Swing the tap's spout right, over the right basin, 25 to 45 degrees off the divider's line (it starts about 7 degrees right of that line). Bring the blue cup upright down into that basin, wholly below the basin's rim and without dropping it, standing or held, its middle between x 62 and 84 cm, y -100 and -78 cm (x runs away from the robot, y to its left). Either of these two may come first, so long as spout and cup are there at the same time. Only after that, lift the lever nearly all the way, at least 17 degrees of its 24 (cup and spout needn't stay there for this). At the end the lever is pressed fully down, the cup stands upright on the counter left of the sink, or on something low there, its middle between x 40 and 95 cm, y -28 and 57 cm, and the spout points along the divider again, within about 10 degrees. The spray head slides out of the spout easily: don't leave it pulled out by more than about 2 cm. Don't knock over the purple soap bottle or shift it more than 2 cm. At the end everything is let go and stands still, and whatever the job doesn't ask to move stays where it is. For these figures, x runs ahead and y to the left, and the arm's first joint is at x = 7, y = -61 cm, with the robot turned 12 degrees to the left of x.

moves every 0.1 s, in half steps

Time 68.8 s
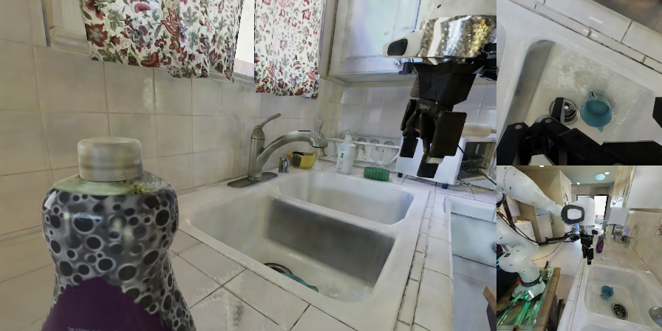C513 R573521351504598519474519405087e678428293

R492500520501502502460
R483500541502504504460
R472500567504506507462
R463500592505508509472
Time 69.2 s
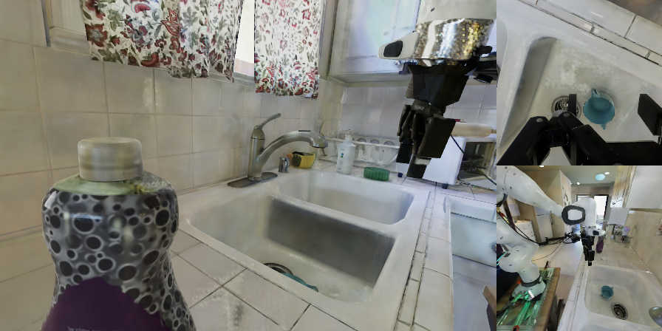C513 R571521354502598519472519406058e676427294

R459500601506508508482
R457500607506506508492
R453498608508506507500
R453498611508504507500
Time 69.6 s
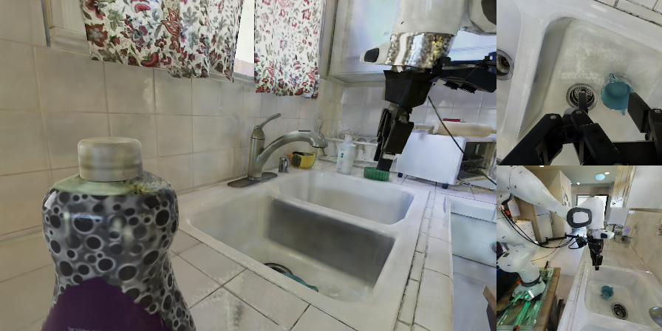C513 R567522366499598520467519408045e670426298

R464496585507502505500
R464498585507502505500
R461496589507502505500
R459496601508504507500
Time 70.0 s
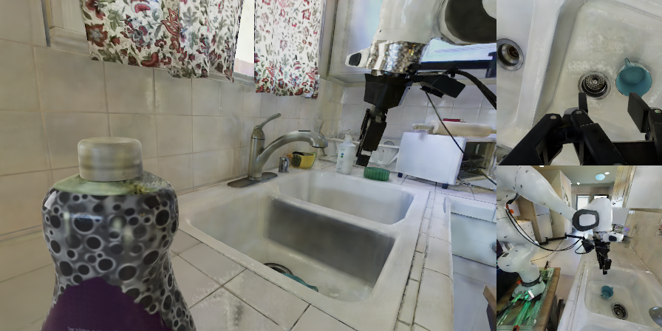C513 R561522378496597523463520409045e662425302

R467496583507502505500
R465498588507502505500
R463498592507502505500
R459496603508504507500
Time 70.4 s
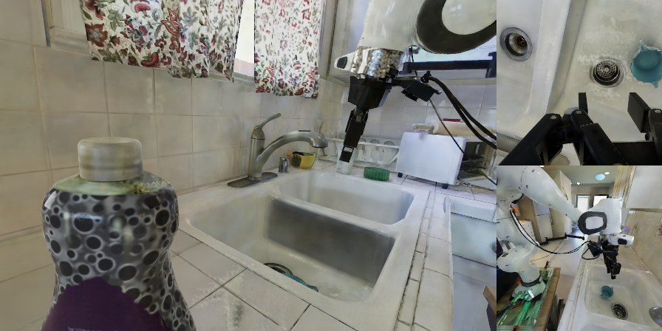C513 R557522388493597525459520411045e656425307

R468496585507502505500
R465498588507502505500
R463498592507502505500
R459496601508504507500
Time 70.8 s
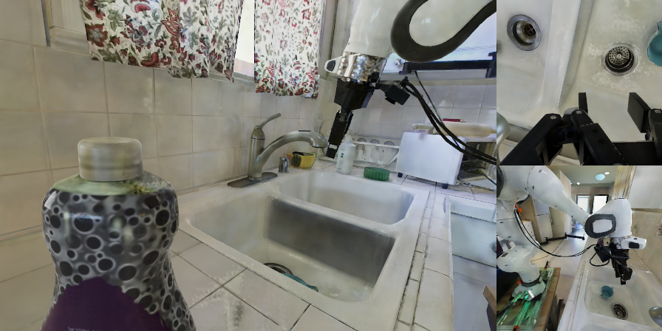C513 R553522399491596527456520413045e650425312

R467498583507502505500
R470500588506502503500
R473500594505500504500
R474496595506500506500
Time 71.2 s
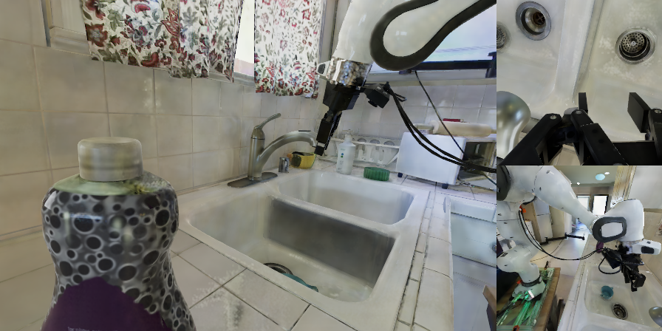C513 R550522410489595530453521414045e644427317

R484498601506496506500
R493500601503494505500
R508502600502488504500
R517500600499484503500
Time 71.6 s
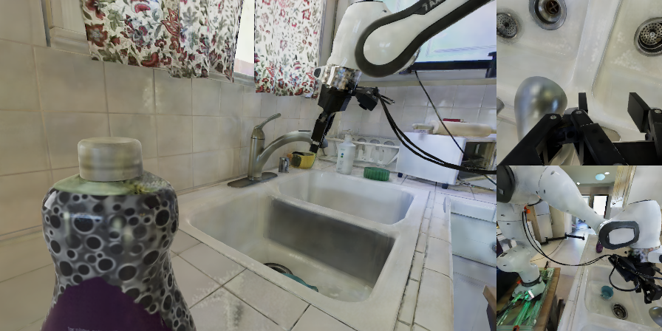C513 R551523423487594531455522414045e640428323

R529500598499478503500
R534498595501474502500
R526496575502480504500
R523496569504480503500
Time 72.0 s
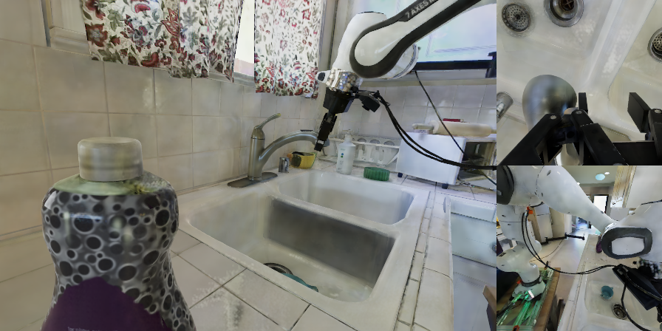C513 R557523434484595528464521409045e639430327

R518496563502480504500
R515496562502478504500
R512496557504482503500
R510496553504486503500
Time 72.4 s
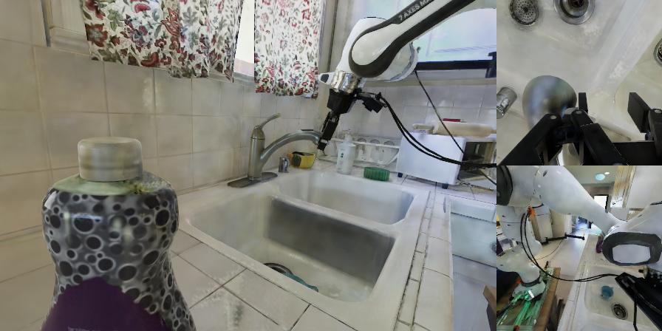C513 R560523439482595527471521407045e638431329

R506496546504488503500
R505496543502488504500
R504496541501488502500
R503496539501490502500
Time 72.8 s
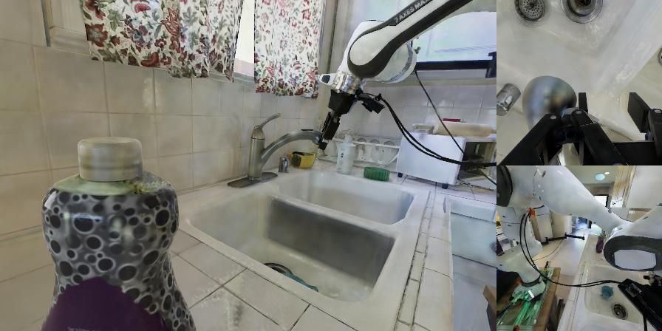C513 R561523443480594526476521405045e638431331

R502496538501490502500
R503496535501490502500
R502496529501492502500
R501496522
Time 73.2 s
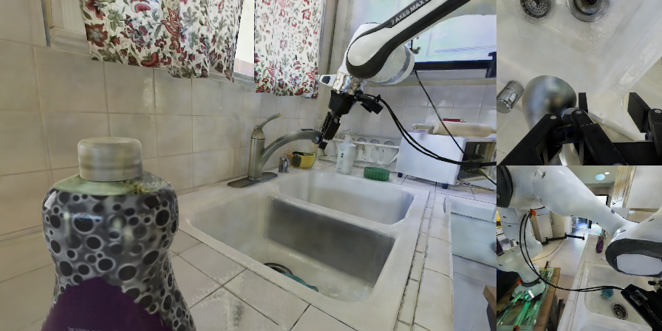C513 R562523447479594526479522405045e637432333

R499496519
R499496514
R499496514
R499496512
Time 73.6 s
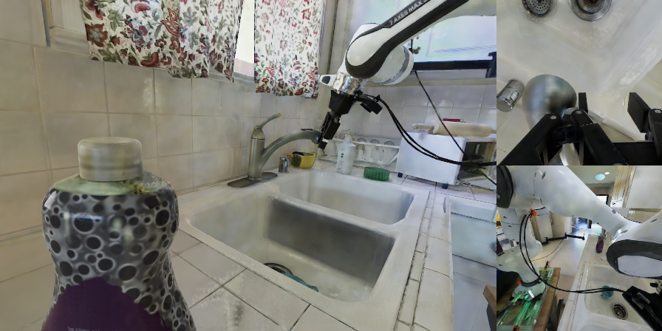C513 R562523448478594526480522405045e637433333

R498496510
R497498504
R498498501
hold
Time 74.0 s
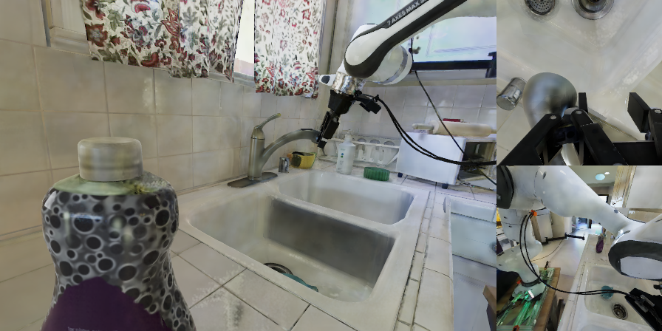C513 R562523450478594526481522404045e636433334

R500500496
R500500496
R500500496
R502500495
R500500496
R502500495
R500500496
R500500496
R500500496
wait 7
R493500479496500497500
R483502459494500497500
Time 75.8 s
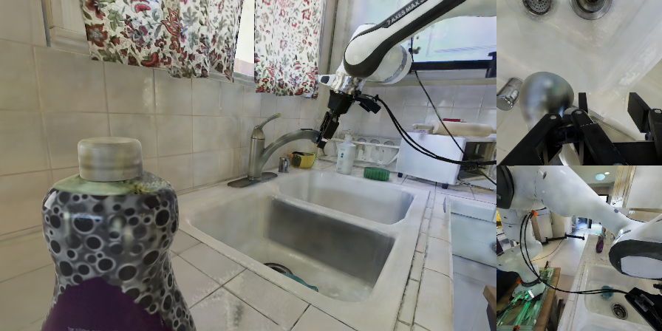C513 R562523449478594526481522404045e636433334

R471508436490498494500
R465514421487498493500
R465518417489498492500
R468530418488498490500
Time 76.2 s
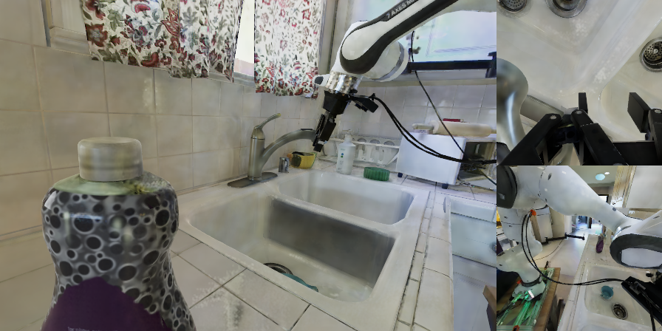C513 R555526437480596517484514402045e636433332

R470540421488498490500
R472548422490500490500
R484536448494500492500
R483540450493500490500
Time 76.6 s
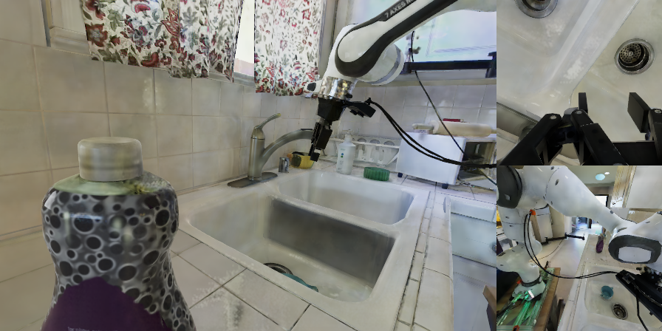C513 R550531426482598510487508401045e634432331

R482544449493500490500
R474552442490500490500
R478544458494500492500
R474548455494500492500
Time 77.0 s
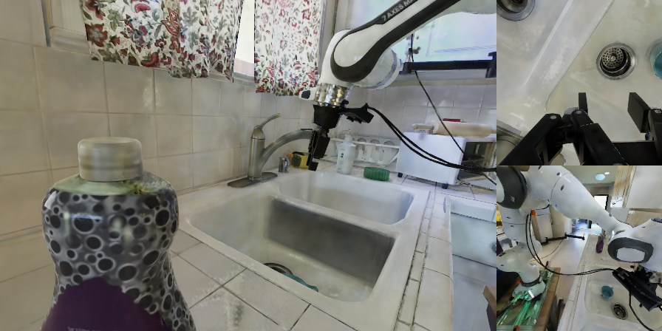C513 R547537417486599505489503401045e633433331

R473552453493500490500
R467558443490500490500
R473546458494500492500
R471548454492500493500
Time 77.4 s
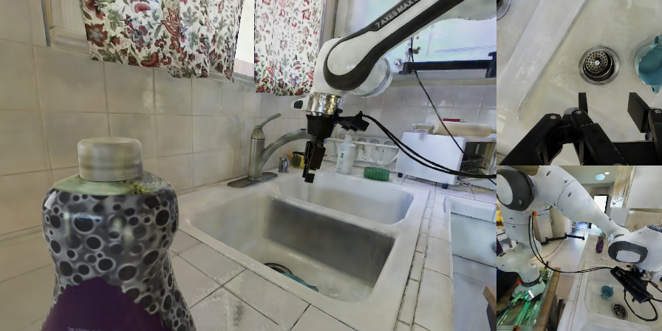C513 R544543410489599500490499400045e630434331

R470550452492500493500
R466556441489500492500
R472546456492502493500
R468552453492502493500
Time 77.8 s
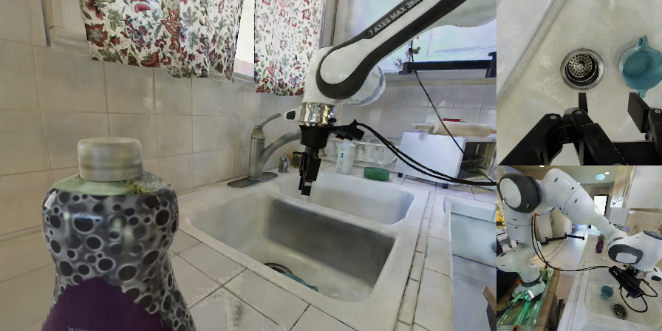C513 R540550401493600494492494400045e626436332

R468556453490502494500
R465564446489502492500
R470550461493502495500
R470560464493502495500
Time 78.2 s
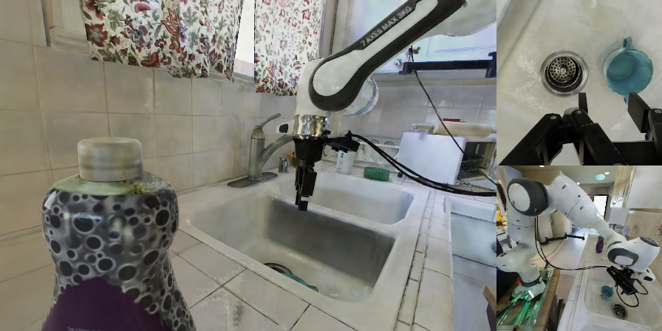C513 R537558392496599489493489401045e623438333

R470566469494502497500
R466578466494502497500
R471564479
R468572487499504498500
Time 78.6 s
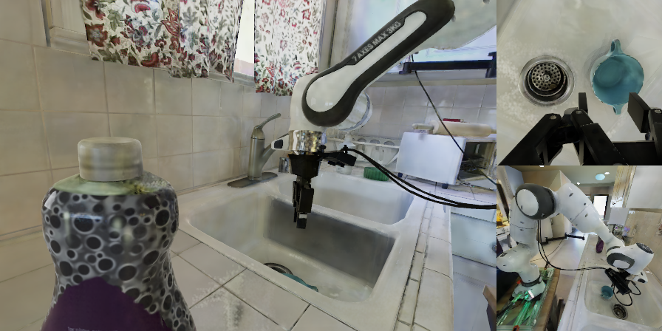C513 R536566386499599484494484401045e619441335

R469572494
R469574496501504502500
R471570497
R474556502
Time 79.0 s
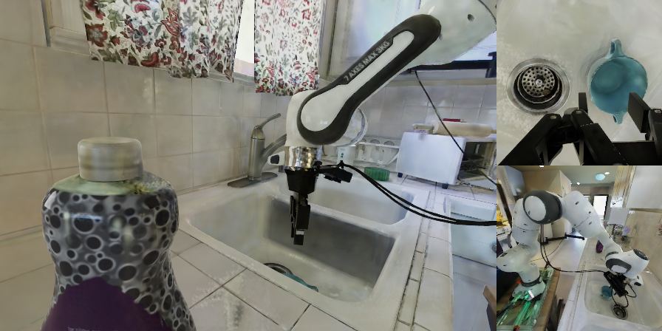C513 R534575383500598482494482402045e615444337

R476546506
R476540510
R476536510
R478534509
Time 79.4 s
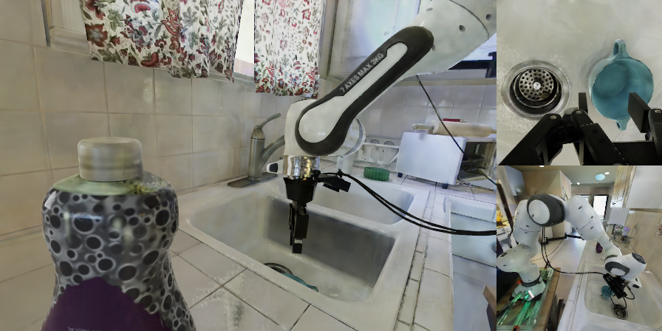C513 R534580383500598482494482402045e613446338

R478532509
R478532509
R478532509
R480530509
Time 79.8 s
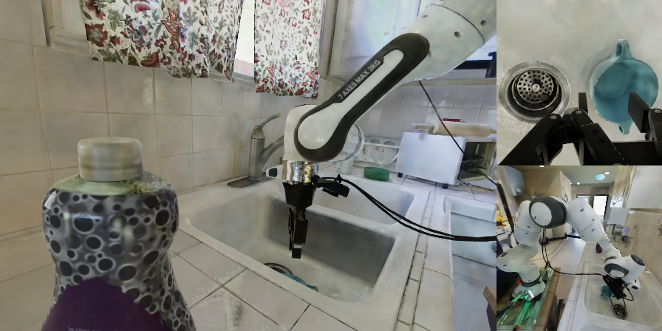C513 R534583382500598482494482402045e612448339

R481524510
R481518510
R479514511
R479512511
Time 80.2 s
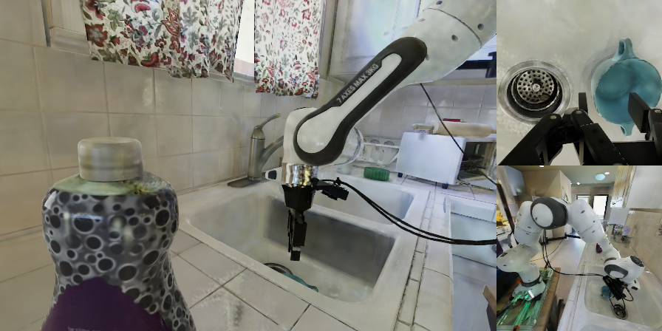C513 R533585382499598482494482402045e611449340

R484512508
R490510507
R497506506
R501502506
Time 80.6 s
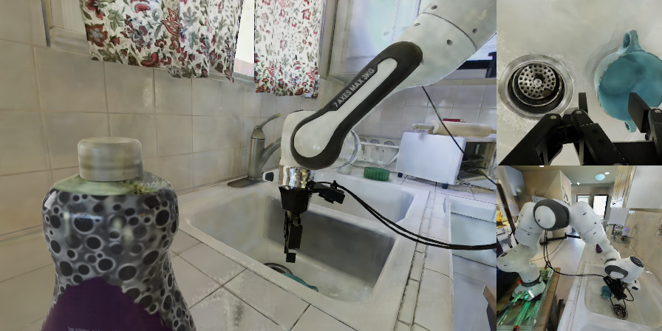C513 R531586383498599484493484402045e610450340

R502498504
R503496501
R502496499
R504498498
R504498498
R504498498
R504498498
R504498498
R504498498
R504498498
R504498498
R504498498
R504498498
R504498498
R504498498
R504498498
R504498498
R501514497
R495532496
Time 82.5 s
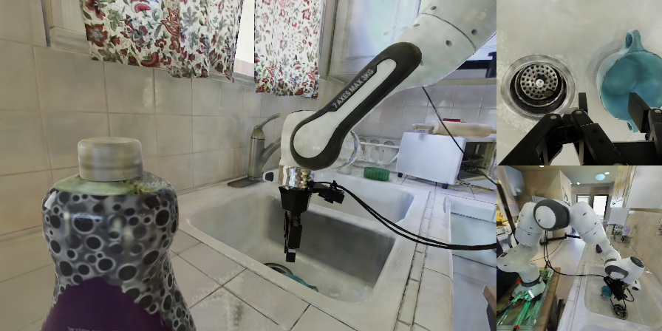C513 R531587384498599484493484402045e610450340

R493552495
R488570495
R486582494
R484588495
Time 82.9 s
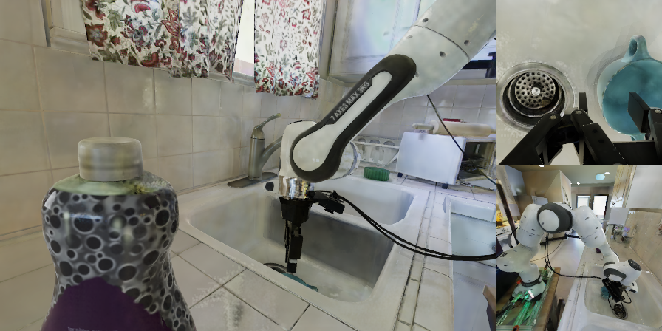C513 R532594382499599484493484402045e608453341

R482576496
R481562499
R479540502
R477524503
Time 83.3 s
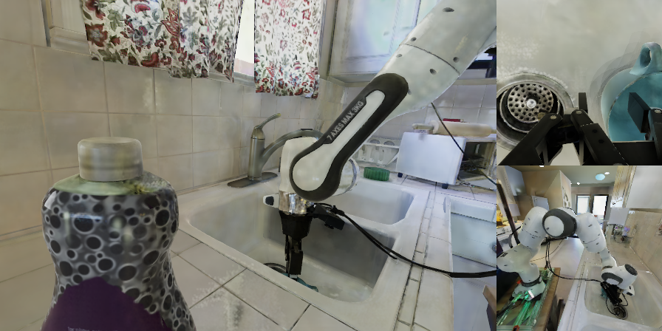C513 R533601381500599484492484402045e605457343

R476514506499500503460
R476512506499500503460
R476512506499500503460
R479514502499500503469
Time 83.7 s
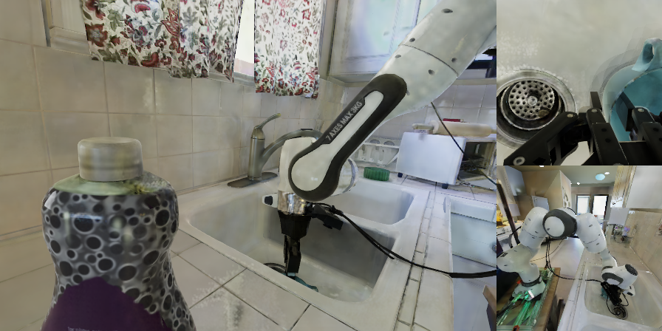C513 R532601381499599484492484402022e605457343

R483514502498500501479
R487512500498500501488
R496510502
R500510500
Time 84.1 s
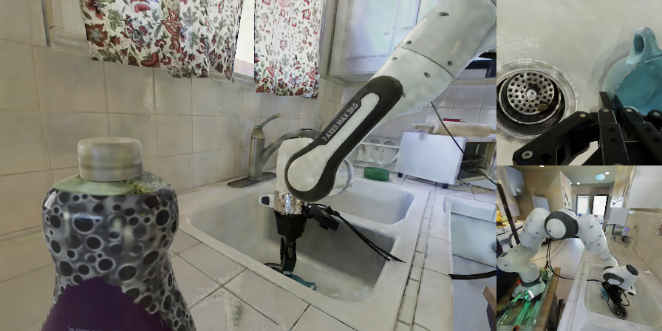C513 R529602382498599484493484402004e604459343

R502510499
R502510499
R502510499
R502510499
R502510499
R502488499
R502466499
R505424497
R512384493
R521348489
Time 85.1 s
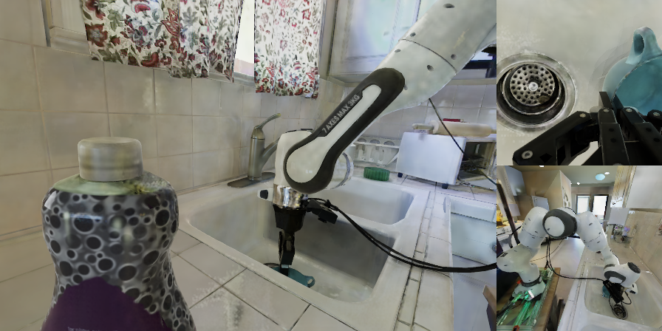C513 R528596382498599484493484402004e606456342

R529324487499504498497
R535362486
R549366485500510496497
R560370489500514496497
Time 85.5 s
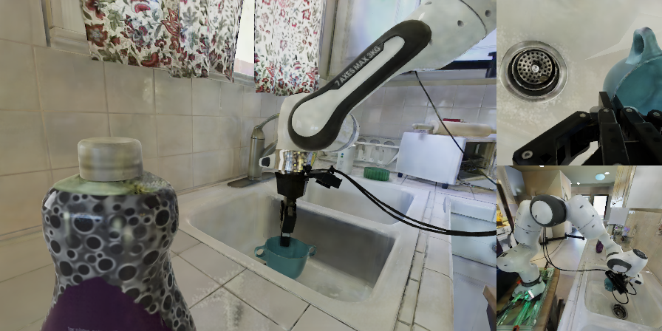C513 R527575382496599484490483402004e613446336

R567358494500520496497
R570344499500524496497
R572336498500528496497
R571334497500530496497
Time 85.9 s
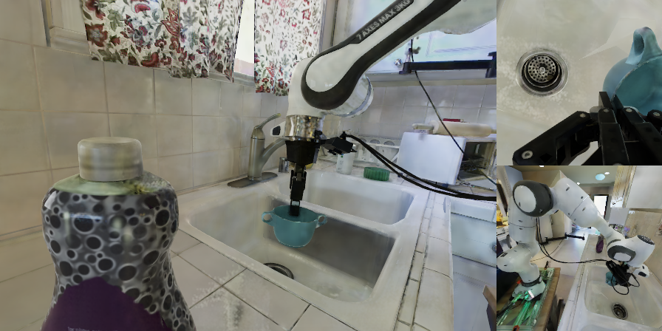C513 R531558383495599484481483403004e621438332

R567356494500526496497
R562378492498524496497
R553424492498516496497
R544460490500510496497
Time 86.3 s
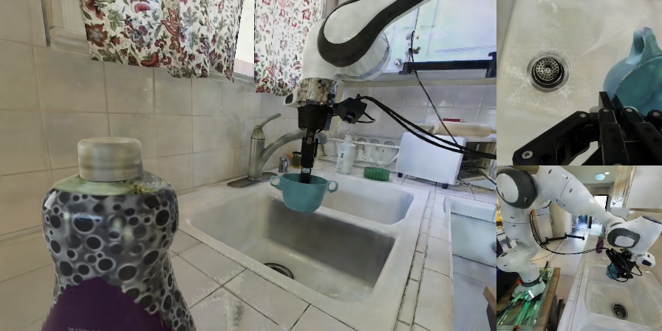C513 R536537384493599485470483406004e630432326

R536486490500506496497
R533498489
R529498491
R528494492
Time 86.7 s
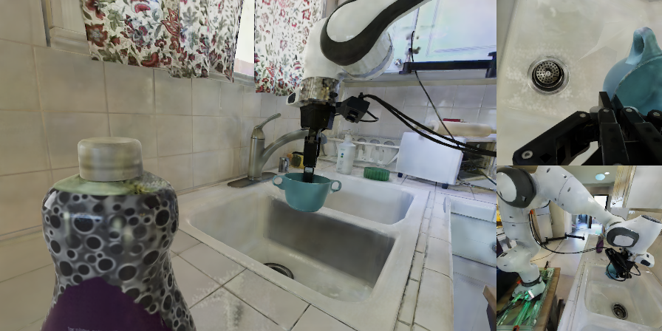C513 R537538383494599484468483407004e631432325

R525490496
R521490498
R516490501
R510496502
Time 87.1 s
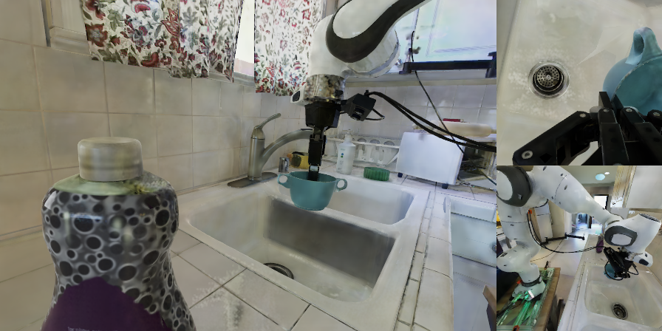C513 R540536382494599484467483407004e633431324

R504500503
R499504503
R497504504
R496504502
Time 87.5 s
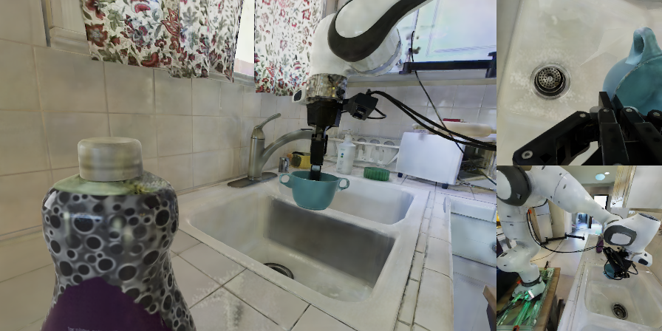C513 R541536383495599485467484407004e634430323

R495504503
R495504503
R494504501
R494504501
R494502501
R494502501
R495500503
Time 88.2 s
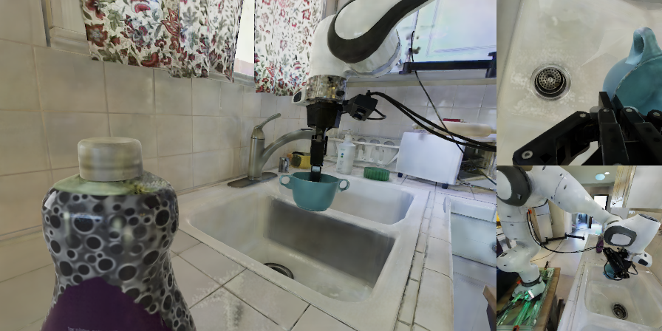C513 R541537383495599485467484407004e633431324

R495498503
R495498503
R495498503
R496498500
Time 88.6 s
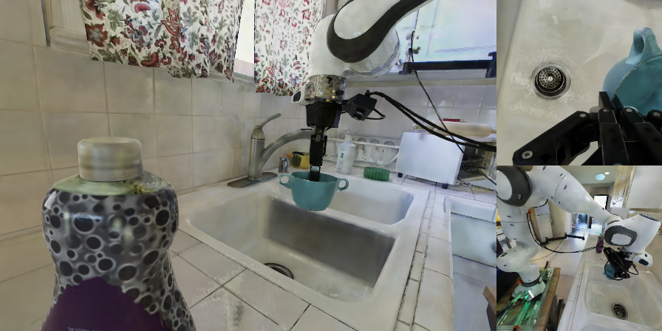C513 R540536383495599485467484407004e633431324

hold
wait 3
R516500517
R531502533
R551502554
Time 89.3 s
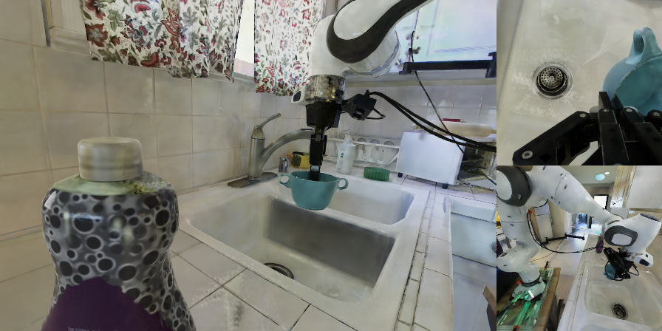C513 R541536385495599485466484407004e633431324

R567502571498500501497
R574502576
R578502574498498501497
R576502571
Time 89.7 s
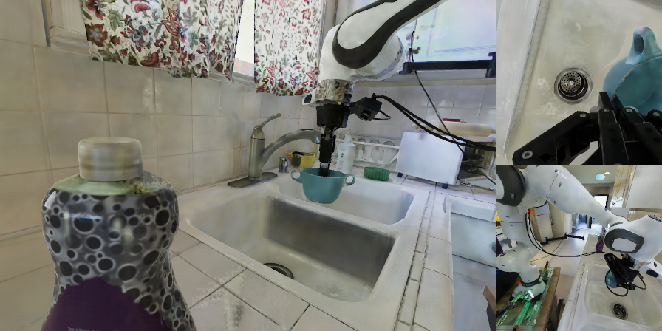C513 R551537396495599486464485408004e635431326

R574500567
R555500548496496502497
R555500548
R555500552496498502497
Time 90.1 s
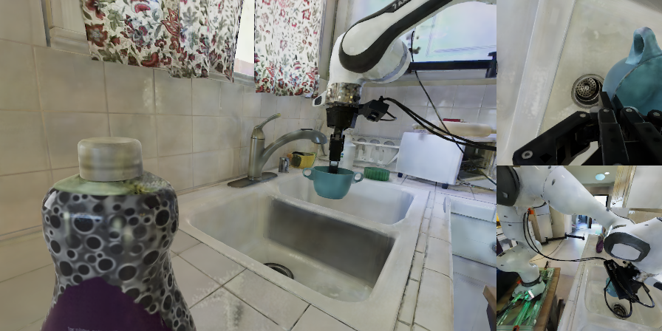C513 R559537404494599486463485408004e636431328

R562500562
R551500550
R553500553
R555500557
